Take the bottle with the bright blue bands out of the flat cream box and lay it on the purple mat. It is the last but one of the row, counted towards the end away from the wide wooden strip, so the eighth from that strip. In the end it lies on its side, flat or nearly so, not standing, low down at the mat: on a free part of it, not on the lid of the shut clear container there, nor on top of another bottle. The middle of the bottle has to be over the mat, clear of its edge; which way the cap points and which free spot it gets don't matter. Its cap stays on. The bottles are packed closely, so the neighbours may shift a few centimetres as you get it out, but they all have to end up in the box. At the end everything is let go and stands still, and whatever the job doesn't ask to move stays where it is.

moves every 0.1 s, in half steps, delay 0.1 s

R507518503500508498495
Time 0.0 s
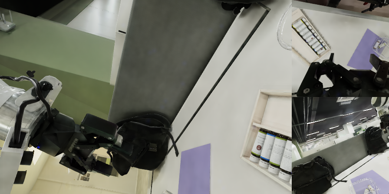C508 R427513315473596498405474517084e389406220

R514534507499516496495
R525560511496528493487
R534580513496536491492
R533574511496534491493
R534580513496536491491
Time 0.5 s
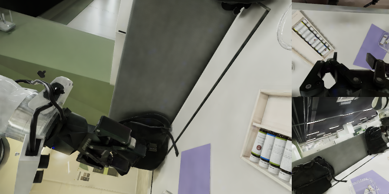C508 R430520317476597499407478529071e390406223

R536582515496540491490
R530570514498534492492
R530576514498536492491
R530580516498540492491
R526570515498536492491
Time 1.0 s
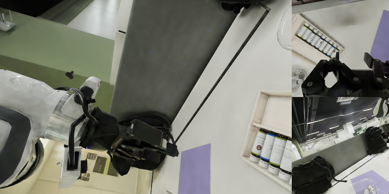C508 R436534319483598500414485548058e392407233

R528578515498538492488
R528582517498540492491
R523572513498536492493
R523580513498538492491
R524584515498540490491
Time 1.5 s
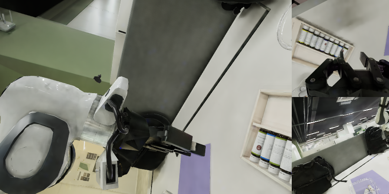C508 R441548321489599501426491566042e395410244

R520574516498536492492
R518580517498538492484
R518586519498540490484
R517574521498534492486
R514574519498530492500
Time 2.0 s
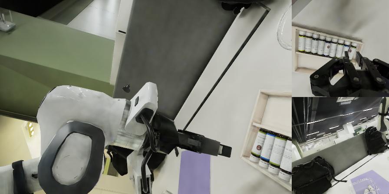C508 R445562321495600500442497582019e397415255

R514568519501526494500
R512562520501524494500
R510554518501522496500
R508542517501516496500
R505534515502512498500
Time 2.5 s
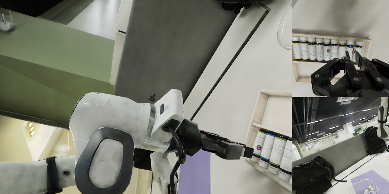C508 R447574322499600499454500589017e399421265

R503528514502508500500
R501524512
R501522512
R502522510
R502524510
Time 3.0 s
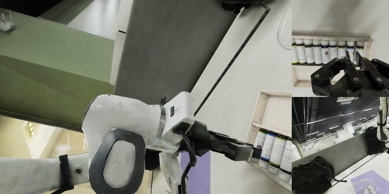C508 R447578323500600498457501590017e399424270

R504520507
R504516507
R506510507
R506504507
R506502507
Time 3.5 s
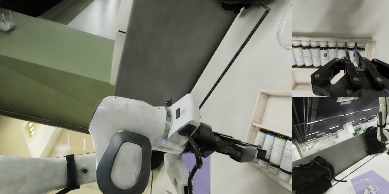C508 R447581323500600498458502591017e400426272

R504502507
R503502505
R503502503
hold
hold
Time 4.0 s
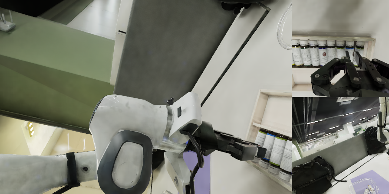C508 R448581324500600500458500591017e401426272

hold
hold
R502506500500498500500
R504512499500496500500
R504514499
R504516499
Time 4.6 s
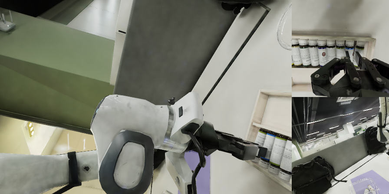C508 R448582324499600500457500590017e401427272

R502516500
R502514500
R500512500
R500510500
R500510500
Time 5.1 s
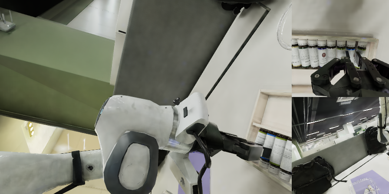C508 R448584324499600500457500590017e402428273

R500510500
R500510500
R500510500
R500510500
R500510500
R500510500
R500510500
R500510500
R500510500
R500510500
R500510500
R500508498500498498511
R500504498500498498511
R500504498500500498520
R499506494498500500511
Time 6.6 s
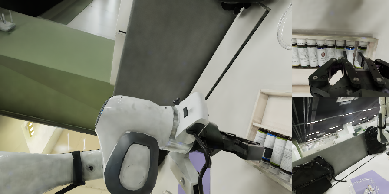C508 R448584325500600501456499590028e402428273

R500506492498500500519
R498508490498500500510
R498510490498500500516
R500510490496500501507
R503496493496500501506
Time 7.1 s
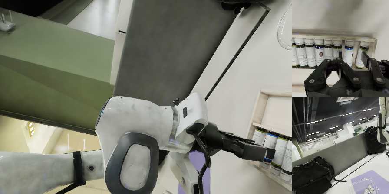C508 R448584325500600501456499590052e402428273

R503482497
R503482497
R503482497
R501482496
R499484496
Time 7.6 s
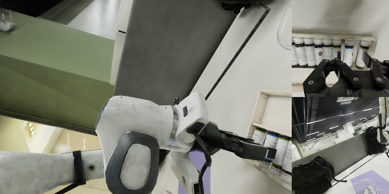C508 R449584325500600501456499590054e402428273

R497484497
R495486497
R495486497
R495488497
R497492497
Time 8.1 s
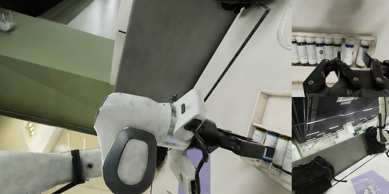C508 R449582325500600499456500590054e401428273

R497496495
R497498495
R497500495
R499500496
hold
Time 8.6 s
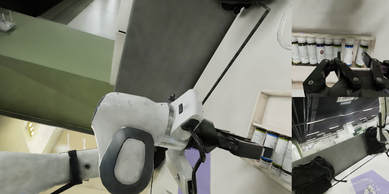C508 R449582325500600499456500590054e401427272

hold
hold
hold
R502504500502500500485
R502506500502500500485
R502508502502500500474
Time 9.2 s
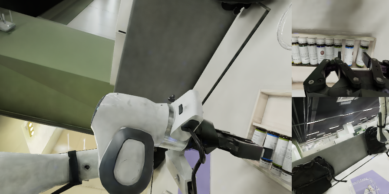C508 R448582325499600499456501590047e401427272

R503510503502500500484
R503514503502500500487
R503518503502500500494
R503522503
R503526503
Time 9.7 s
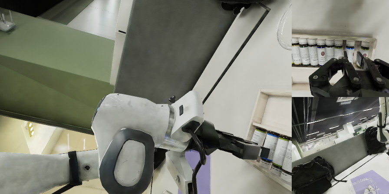C508 R448582324499600499456501590026e401427272

R503528503
R505530503
R505528505
R508524507
R508520509
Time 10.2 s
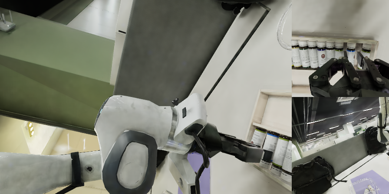C508 R447583323499600498456501590026e401427273

R508518509
R508518510
R508518510
R506516509
R506512507
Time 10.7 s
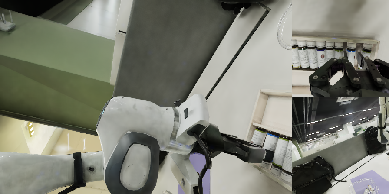C508 R448585324500600499456501590026e402428273

R504508507
R505506505
R505504503
R504504501
hold
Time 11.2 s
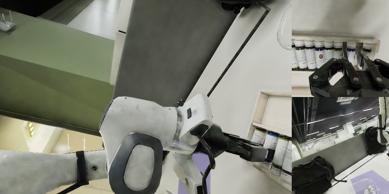C508 R448586324500600500456500590026e403429274

hold
hold
hold
R500500498500500500475
R500500498500500500475
R500498498500500500477
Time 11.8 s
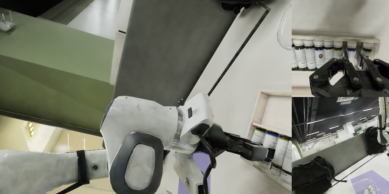C508 R448586324499600500456500590023e403429274

R500498500500500500479
R500496500500500500479
R500496500500500500479
R500478500
R500460500
R500430500
R496400499
R489408498
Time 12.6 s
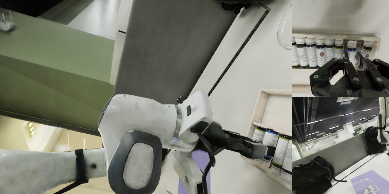C508 R450584325500600500457500590022e402428274

R483426496
R478450490
R476470485
R478478482494502501490
R478480484494502501490
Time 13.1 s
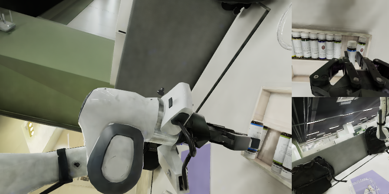C508 R451576326500600502456498590022e400424269

R481480490
R487482495
R493486497
R500494498
hold
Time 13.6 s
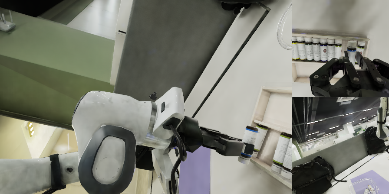C508 R448573324500600500457500590022e398422267

R504504501
R502506502
R503506503
R503506503
R503506503
R503506503
R503506503
R503506503
R503504503
R503502505
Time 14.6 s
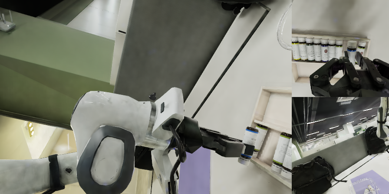C508 R448573324500600500457500590022e398421266

R503502505
R503500505
hold
hold
hold
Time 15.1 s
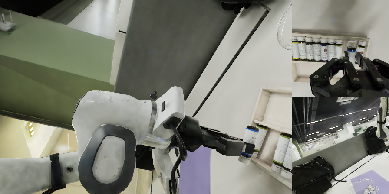C508 R448573324500600500457500590022e398422267

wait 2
R480494510
R462488522
R438484536
R422480545
R410478548
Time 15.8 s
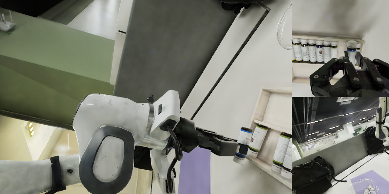C508 R444573328500600500456500590022e396422267

R431478533
R433480529
R433480529
R423480533
R432482527
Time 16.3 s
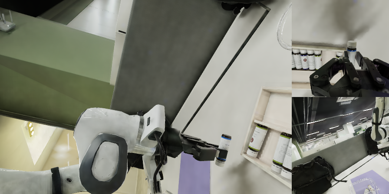C508 R431572337501600501456500590022e391422268

R429484530
R427486532
R420486536
R434488528
R433494531
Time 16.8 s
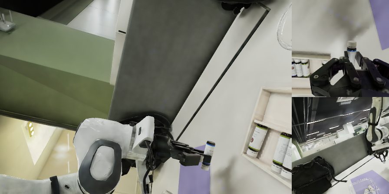C508 R417570344500600501456499590022e386422269

R431498533
R424502539
R439504531
R438510534
R436512536
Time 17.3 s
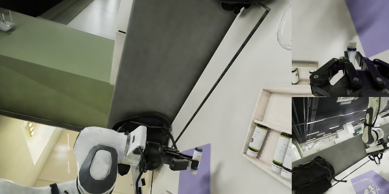C508 R403570351500600502456498590022e381423271

R427514540
R440512533
R438516534
R436520536
R429524542
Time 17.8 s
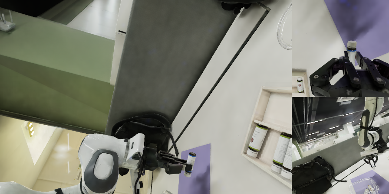C508 R391572358499600502456498590022e376426274

R442520535
R444528532
R451534529
R454536526
R458534523
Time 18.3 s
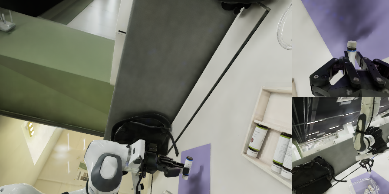C508 R380576365500600502456498590022e372431279

R463528520
R474520514
R484518510
R489518504
R490518502
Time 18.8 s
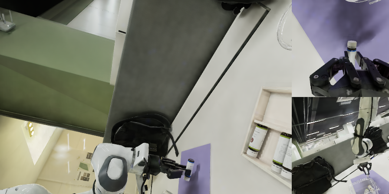C508 R375581369500600502456499590022e369436283

R490520500
R488520501
R488520501
R488518503
R490512502
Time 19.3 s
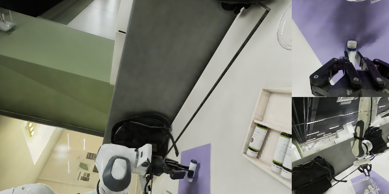C508 R374584369500600500455500589022e368438284

R492506502
R494502501
R494500499
R494500499
R493502497
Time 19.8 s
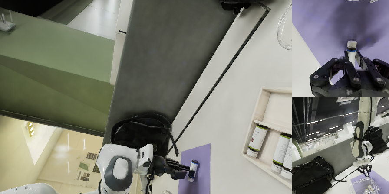C508 R374585369501600500456500590022e368439285

R495502497
R498502498
R500500498
hold
hold
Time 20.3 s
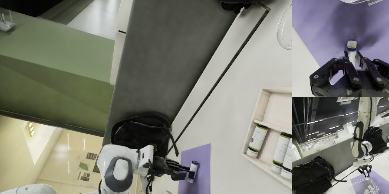C508 R373586369500600500457500590022e368440285

hold
R502498500500498500514
R502498500500498500513
R502498500500498500523
R502498500500498500516
R502490500500498500513
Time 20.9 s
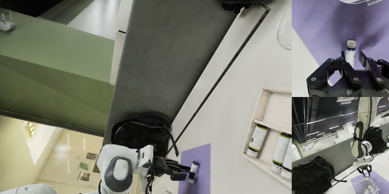C508 R373585369500600500457500590041e368440285

R502484498500498500505
R502452498500498500505
R499422496
R499382494
R498352492
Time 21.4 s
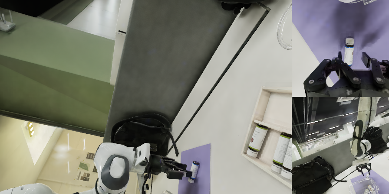C508 R373581371500600500457500590051e368437283

R501382485
R504424479
R507468474
R511496475497500495500
R510506479497500495500
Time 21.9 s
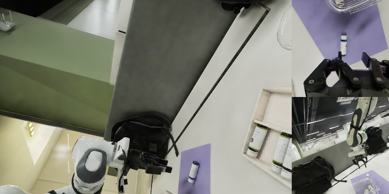C508 R372564371497600501456498590051e369429276

R507502486
R503496495
R500492500
R498490502
R498492502
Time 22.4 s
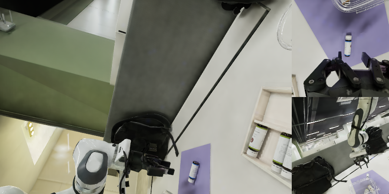C508 R373565369500600499456501590051e369428275

R498496502
hold
hold
hold
hold
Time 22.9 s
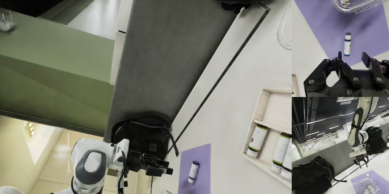C508 R373564369499600499456500590051e369428275

hold
hold
hold
hold
hold
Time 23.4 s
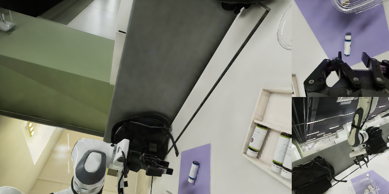C508 R373564369499600499456500590051e369428275

hold
hold
hold
hold
hold
